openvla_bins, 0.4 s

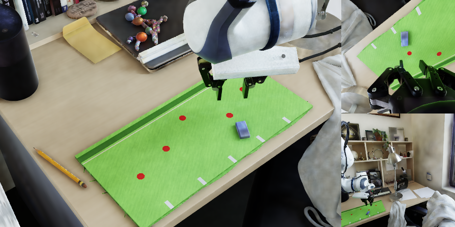R 119 -41 934, 2 63 78, -100 7 -4, 47. Camera 701, -1 -70 -71

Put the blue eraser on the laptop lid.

137 139 118 123 126 125 121
